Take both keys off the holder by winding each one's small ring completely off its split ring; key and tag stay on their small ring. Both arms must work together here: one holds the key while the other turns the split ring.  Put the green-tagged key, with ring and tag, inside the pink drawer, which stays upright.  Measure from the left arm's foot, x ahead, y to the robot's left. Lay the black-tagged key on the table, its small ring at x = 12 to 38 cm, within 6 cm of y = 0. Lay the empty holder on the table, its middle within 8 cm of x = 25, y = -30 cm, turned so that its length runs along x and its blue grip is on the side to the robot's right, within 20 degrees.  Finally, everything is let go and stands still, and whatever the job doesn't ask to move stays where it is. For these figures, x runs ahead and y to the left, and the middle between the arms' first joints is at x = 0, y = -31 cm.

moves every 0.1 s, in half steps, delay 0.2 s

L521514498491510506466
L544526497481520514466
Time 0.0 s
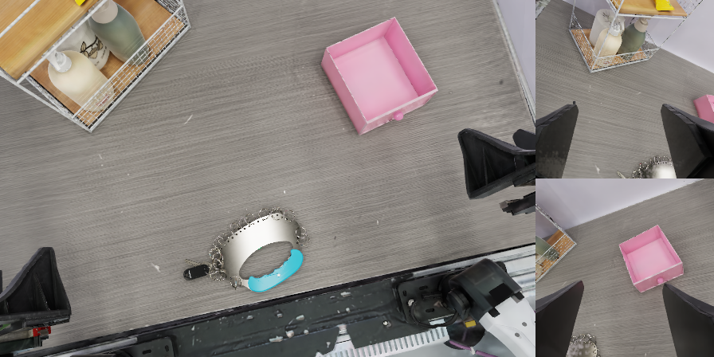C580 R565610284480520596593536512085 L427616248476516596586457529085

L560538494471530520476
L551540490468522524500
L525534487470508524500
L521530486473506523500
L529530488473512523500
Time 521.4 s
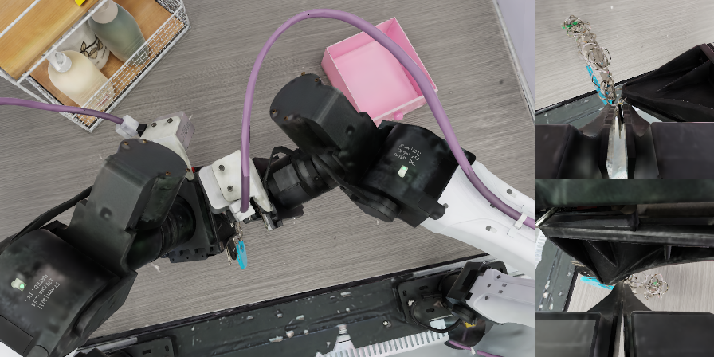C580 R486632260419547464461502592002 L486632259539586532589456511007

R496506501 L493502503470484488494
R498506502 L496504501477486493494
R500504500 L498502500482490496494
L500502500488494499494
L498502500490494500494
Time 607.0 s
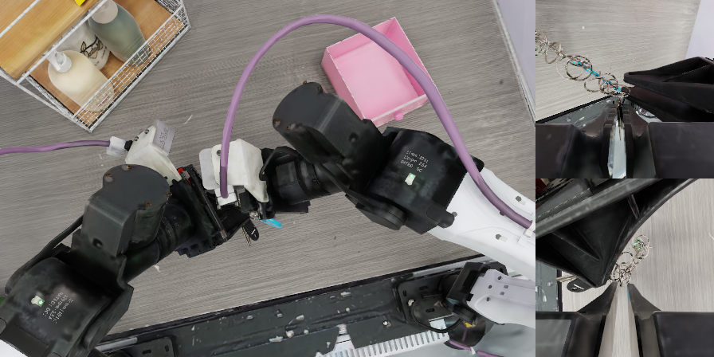C580 R491638267423563487484502599013 L490637263551572547572435523006

R500492500
R498492500
R498492500
R498494500
R498496500
R498498502
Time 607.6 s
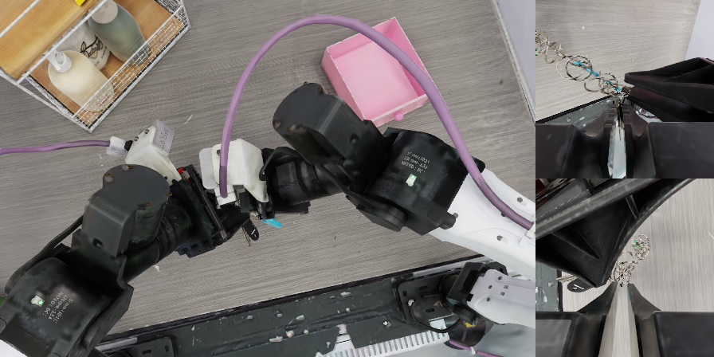C580 R491637267423563487485502599013 L490637263551572547572435523006

hold
hold
hold
hold
R500502498498498498487
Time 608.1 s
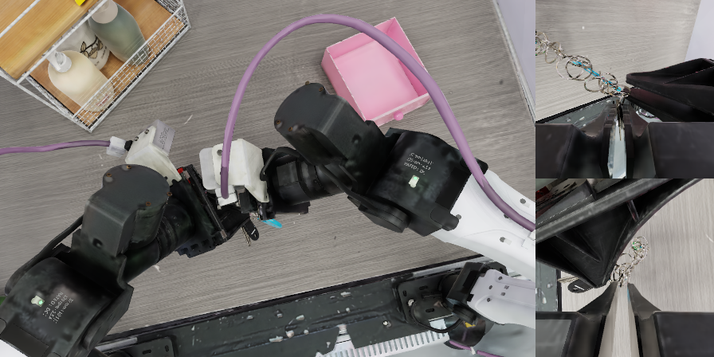C580 R491637267422562488485501599013 L490637263551572547572435523006

R500504498498498498487
R500504498498498498493
R500504498
hold
hold
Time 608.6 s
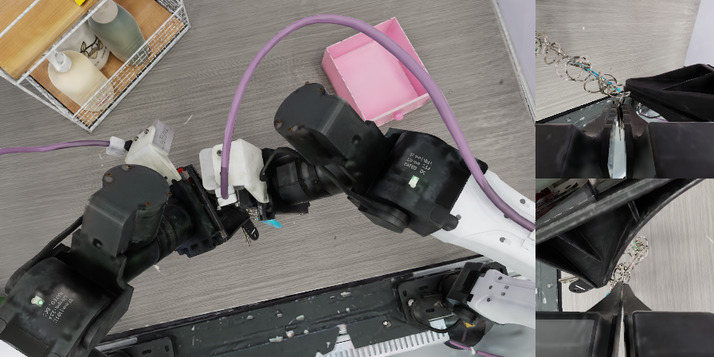C580 R491637267422562487485501599003 L490637264550572547572435523006

hold
hold
hold
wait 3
R501500506502504502498 L495512495495500503495
R503498513504506503498 L488522487491500506495
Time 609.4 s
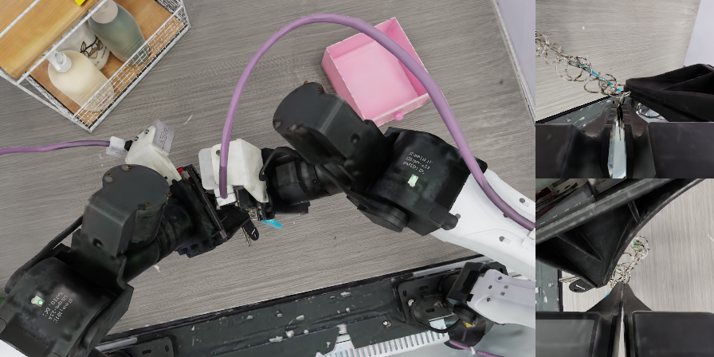C580 R491637267423562487485502599003 L490637263550572547572435523006

R506496520505510507498 L480534479486500509495
R507492526506512509498 L473542474483498515495
R507492526508510510498 L475542472483498513495
R503486523506508522498 L477542473483500513495
R501482525505508534498 L477538473483500511495
R499478526505506544498 L477538473483500511495
R496472528504506548498 L478538471483500511495
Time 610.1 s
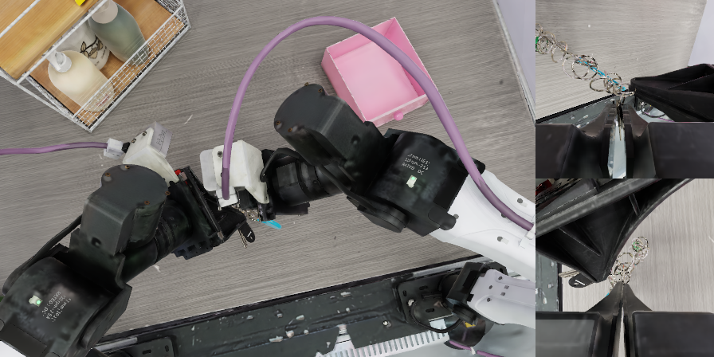C580 R491637267422561486484502599003 L489638263549574546573436524006

R494468529504506550498 L476538468483500511495
R492464529503504552498 L476538466481502510495
R492462529505504552498 L476540466481502510495
R494458529505506554498 L477542464479502510495
R494454529505506552498 L477544462479502510495
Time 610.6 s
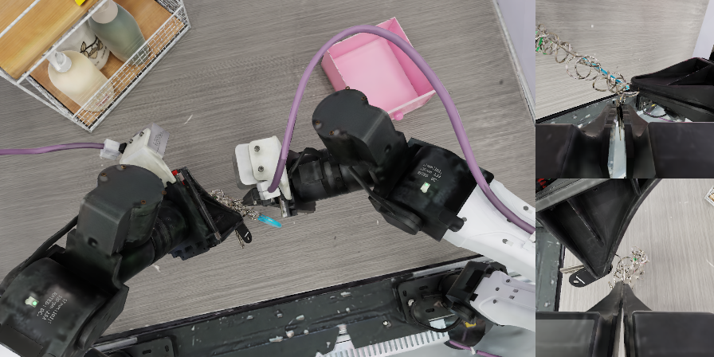C580 R490637267410540482481502598003 L488638263548574546574437524006

R494448527507506553498 L478544461479502510495
R496444528507508553498 L478544461479502510495
R499444526507508553498 L478546459478504510495
R499446526505508552498 L478550459476504509495
R499444526505508552498 L478552459476504509495
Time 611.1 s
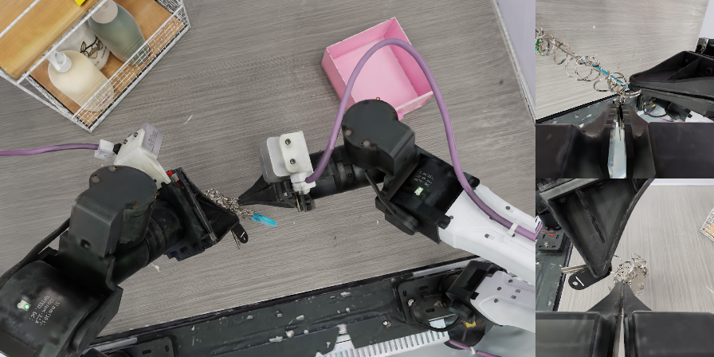C580 R489637267404520478478501598002 L486637262548574547574437524006

R499448526503508554498 L480554457476504509495
R503444525503508554498 L483556455475504511495
R505440526505510556498 L485556456473504511495
R509436524504512558498 L485556456474504509495
R511436525506514550498 L485556456474504509495
